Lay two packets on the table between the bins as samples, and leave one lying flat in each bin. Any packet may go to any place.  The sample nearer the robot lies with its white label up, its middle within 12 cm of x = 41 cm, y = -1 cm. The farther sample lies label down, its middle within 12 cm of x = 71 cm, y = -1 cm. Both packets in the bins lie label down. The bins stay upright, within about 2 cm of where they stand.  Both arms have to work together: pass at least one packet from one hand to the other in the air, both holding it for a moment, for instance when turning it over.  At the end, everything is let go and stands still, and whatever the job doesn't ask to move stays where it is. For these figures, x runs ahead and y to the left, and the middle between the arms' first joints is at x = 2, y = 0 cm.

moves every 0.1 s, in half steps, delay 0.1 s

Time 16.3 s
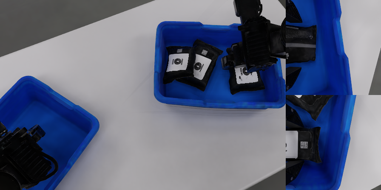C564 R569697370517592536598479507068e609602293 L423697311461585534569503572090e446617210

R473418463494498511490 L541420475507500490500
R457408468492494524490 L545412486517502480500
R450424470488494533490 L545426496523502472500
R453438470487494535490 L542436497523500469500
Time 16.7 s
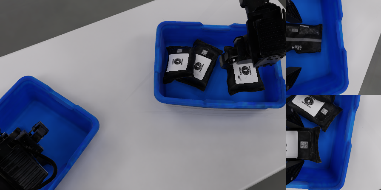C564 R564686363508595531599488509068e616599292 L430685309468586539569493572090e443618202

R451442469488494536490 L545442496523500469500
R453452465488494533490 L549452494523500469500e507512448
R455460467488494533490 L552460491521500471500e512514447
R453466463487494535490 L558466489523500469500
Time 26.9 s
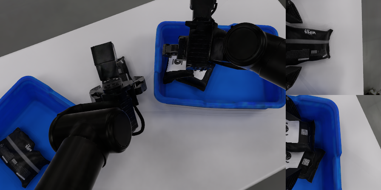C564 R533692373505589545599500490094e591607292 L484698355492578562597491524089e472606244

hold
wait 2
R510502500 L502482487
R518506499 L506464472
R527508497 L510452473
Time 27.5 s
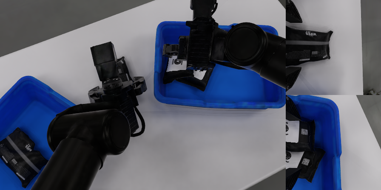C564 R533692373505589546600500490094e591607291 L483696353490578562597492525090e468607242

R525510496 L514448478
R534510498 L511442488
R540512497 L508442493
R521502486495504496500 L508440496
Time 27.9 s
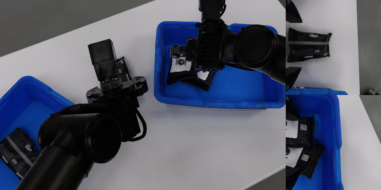C564 R538693373504589546600500491094e595607291 L484686348491578561597492525090e458608237

R497492473490508493500 L502440497
R487492478491506496500 L502460501
R471476466486512492500 L502460501
R465458447478520483500 L501450496
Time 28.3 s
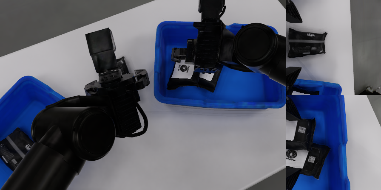C564 R539692368511591539599494486094e594608291 L485677347491578562597492524090e454606235

R459466465486512492500 L502460501
R482486497 L502484504
R508500503
hold
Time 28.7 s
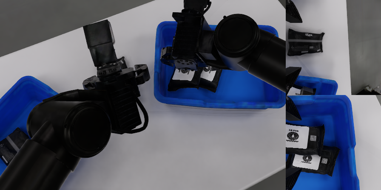C564 R534687363519593531597487480094e587607292 L485671347491578562597491524090e452605235

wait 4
R499502502498504503500
R497506500494508505500
R492512501491514508493
R486512502489520512493
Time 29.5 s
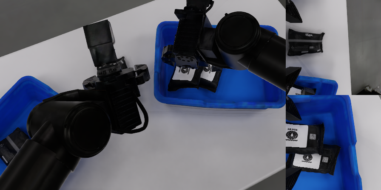C564 R534688363518594528597488477094e586607292 L485671347491578562597491524090e452605235

R494530508492514507494
R504546515
R508532506498500499460
R503510500498498499460
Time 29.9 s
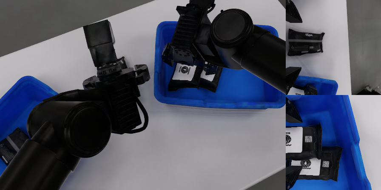C564 R533694365515596523595492468087e580605292 L485671347491578562597491524090e452605235

R497498500500498500460
R501502498500500500460
R500502497500500500460
R500502497500500500460
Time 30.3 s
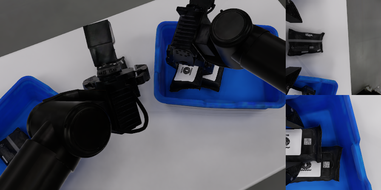C564 R534695365516596522595492469069e580605293 L485671347491578562597491524090e452605235

R494462491500496500490
R488422483500492503490
R482408487503480510490
R488414489503470512490
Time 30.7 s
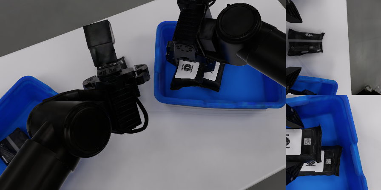C564 R533687363515596522595491471069e584605293 L485671347491578562597491524090e452605235

R496422492504468511490e569478514
R495422494504468511490e562468517
R497452498504480505490
R498482503503496502490
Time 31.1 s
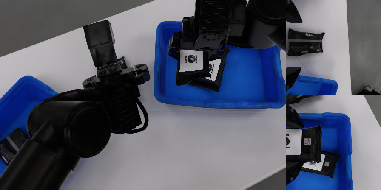C564 R531672360502597525600500493069e597602295 L485671347492578562597491524090e452605235

hold
hold
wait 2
R488502479500492503490 L492494481504500495500
R475504459501486506490 L482488464507498490500
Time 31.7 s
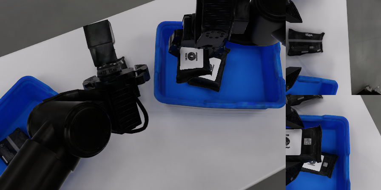C564 R530669360500596527600501495069e599602295 L485671347492578563597490524090e451605234

R469508445501482506490 L473488453510496487500
R467510441501482506490 L477484451512498484500
R467512441501482506490e522502494 L478484449510500483494
R469512442501482506490e521500496 L475484449511498486494
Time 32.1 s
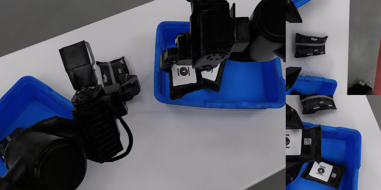C564 R525670351494596527600505505069e602604293 L481668339497574567595481524090e443608223

R470508443501480506490 L477482451511498486493
R466506442502482507490 L477486448511498486500
R470510440502482507490 L475484449511498486500
R468512439500482507490 L477486448510498487500
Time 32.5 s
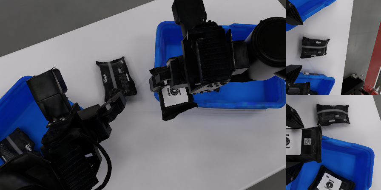C564 R517672338484595527597510520069e605605291 L476665328505568573592468523083e435608206

R470510440501482506490 L475484449510498487495
R467510441501480506490 L475484449511498486495
R467510438501480506490e504504495 L474484448511498486494
R467510441501482506490e502504497 L474486448510498487500
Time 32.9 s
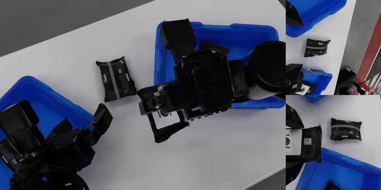C564 R511673328477594526594514531069e606607289 L472661319510562578588458522080e429606194

R469510442501482506490 L475486449510498487495e487480430
R467512443502482507490 L475486449511498486500e488478432
R469524442501482506490 L474486448511498486500
R472534444499482504490 L472488447510496487500
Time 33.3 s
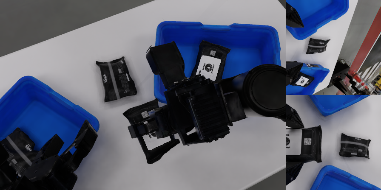C564 R504676316469592524588518544069e606609287 L467658308517553583582446518074e426601178

R478546456499486504490 L475488447510498487495
R485556464500490503490 L477488448510498487495
R495568476 L470486443511498486492
R498574486 L472484437512498484494
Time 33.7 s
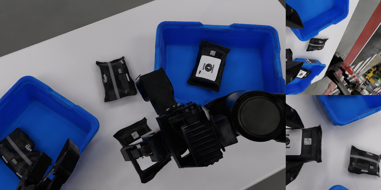C564 R499685308464591522583521552069e604612285 L462654297520544587576436515070e423592168

R500576493 L468486432512496484500
R500554493 L480492450507498488500
R502524494498500499523 L492502477
R500504500499500502523 L499500494
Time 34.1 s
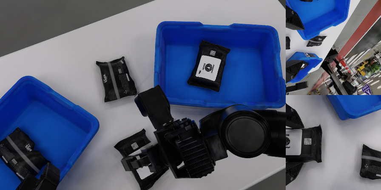C564 R499697307464591521583520552070e602615282 L457651287523536590569428511065e421583161

R500500500499500502520
R502502501500500500509
hold
hold
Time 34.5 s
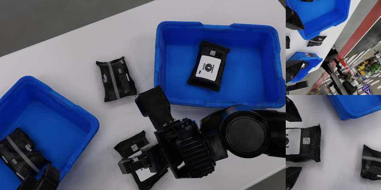C564 R499697306464591520583521552091e603615282 L457651287523536590569428511065e421583161

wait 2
R512476497 L519498504501500498500
R520450493 L536498509504500495500
R526442512501508498500e528496496 L547498510505500494500
R527448527500514497500e521498496 L546500509504500495500
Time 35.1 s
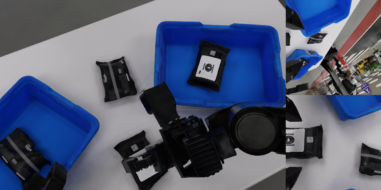C564 R502691306465591521584521551091e606614282 L461651288523534591567427510065e422586162

R529456539500518497500 L547498510505500494500
R529460549501518496500 L546496509505498494500
R527462550501520496500 L546498509505498494500
R527460555502520497500 L547498510505500494500
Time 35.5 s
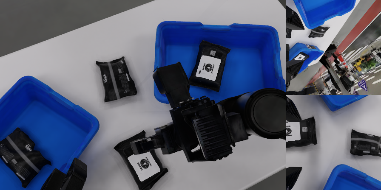C564 R508683314471593524590518540091e609613282 L470650290524530592564424508065e425592162

R527462555502522497500 L546500509504500495500
R529464554501522496500 L543498509504500495500
R531466555501522496500 L546498509505500494500
R533470559501524496500 L546498509505498494500e531542498
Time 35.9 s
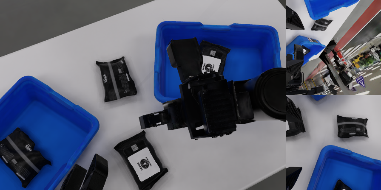C564 R514678322477593528595515527091e610611284 L478650291525527593562422506065e428599163

R537478557501526496500 L544500508503498492500e532542497
R539482559501526496500 L542500511505498494500
R540488557502526494500 L539500511504500495500
R540492557502528494500 L543500509504500495500
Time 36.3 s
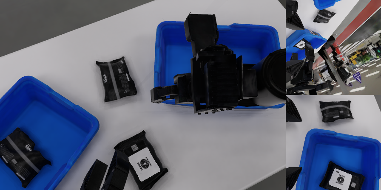C564 R522673335487594532599511508091e610609285 L488649294526522594558418503065e435608163

R541496553499528494500e498484516 L543498509504498495500
R542500554499528494500e497482518 L544500511505498494500
R545502556502528491500 L544500511505500494500
R543504552500528493500 L544502508502500494500
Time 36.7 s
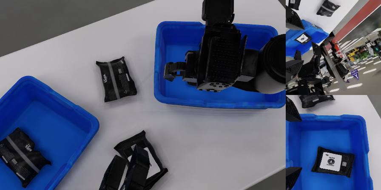C564 R530673345497594533599507490091e610607287 L496649295526518595555416501065e440613165

R537510550501526496500 L543500509504500495500
R539514554502524494500 L544500511504498495500
R534526548499520494500e482488517 L545500513504498495500
R529532544500518497500e482486517 L544500515504500495500
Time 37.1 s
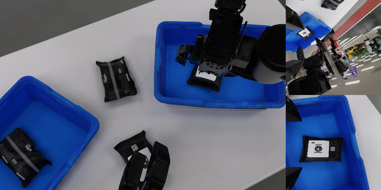C564 R539676355508594533596502471091e607607289 L505648297526515595552414499065e446619167

R520522527501510496500 L524502511
R510524517 L517502520501500498500
R504530515 L519502532
R509532514500502500500 L522500531501500498500e533522519
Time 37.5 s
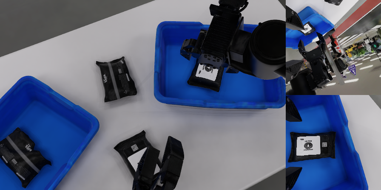C564 R543681361512594532593501463091e604606291 L511649300526513596549413498065e452623169

R506524512 L517502525e529518514
R503518510 L509502522501498498500
R502514507 L508502519
R502512507501502498500 L508498516
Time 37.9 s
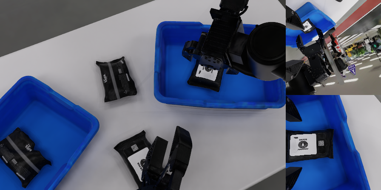C564 R544687363512594532593501462091e602606291 L515649305526512596548412498065e457627172

R501512506e491492508 L508500513
R500512507e493490510 L509502514503500500500
R504510511 L509502514
R504506508 L506500509
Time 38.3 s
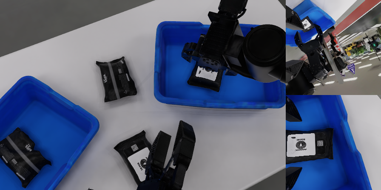C564 R545690364513594532592501462091e601606292 L517649308526511596547412497065e459628174

L502498507
L502500504
hold
hold
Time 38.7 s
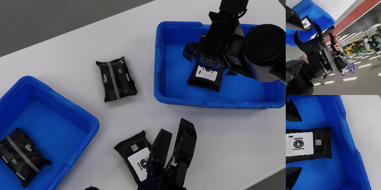C564 R545691365513594532592500461091e600605292 L517649309526510596547412496065e460628175

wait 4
R506528509498494499500
R510556520498488499500
R516546515498492499500
R511518506498498499460
R502500504500500500460
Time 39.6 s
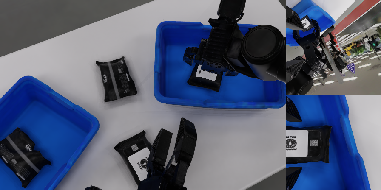C564 R547698368511594532594500467091e597605292 L517649309526510596547412496065e460629176

R499498502500500500460
R501500498500500500460
R501502498500500500460
R501502498500500500460
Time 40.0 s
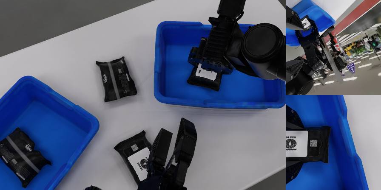C564 R547698368511594532594500467065e597605293 L517649309526510596547412496065e460629176

R501502498500500500460
R499464494
R494426491
R477410481503500510490
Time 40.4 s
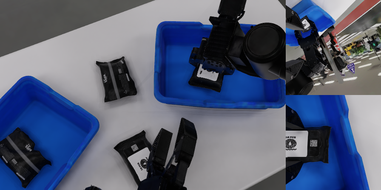C564 R547697367512594531595499467065e598605293 L517649309526510596547412496065e460629176

R466414462501498516490
R465424447500498517490
R464426448501498518490
R458436439501496523490
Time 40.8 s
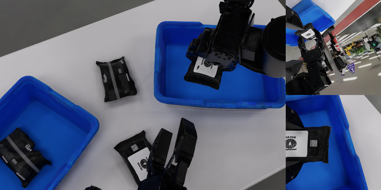C564 R541677359502595532594508468065e610603291 L517649309526510596547412496065e460629176

R456442435500496527490
R459450435500496530490
R460452440501496533490
R463454440499496532490
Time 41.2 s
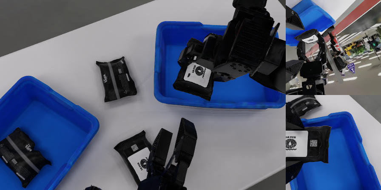C564 R532666346483593532592527470065e620603286 L517649309526510596547412496065e460629176

R464450438499498532490
R463450440501498533490
R464450438501496533490
R480472463500498517490
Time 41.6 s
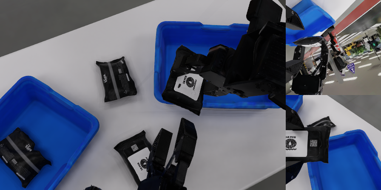C564 R523656334460586531583548472065e628603281 L517649309526510596547412496065e460629176

R497492488
hold
hold
hold
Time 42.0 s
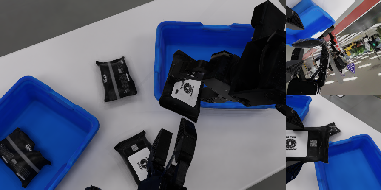C564 R522654331456584531581552473065e630603279 L517649309526510596547412496065e460629176

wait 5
L506504529497500498500
L513508557494500495500
L513506570494500495500
L512508571
L513506570
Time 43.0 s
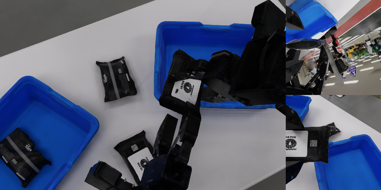C564 R522654331456584531581552473065e630603279 L520651317527513595545411500065e463631183

L511506563
L507506550
L501504526500500500460
L498500509500500500460
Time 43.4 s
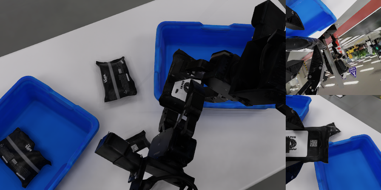C564 R522654331456584531581552473065e630603279 L523652330527514595545411500061e469632194

L496500502500500500460
L496498502500500500463
L497496500501500498473
L497496500501500498478
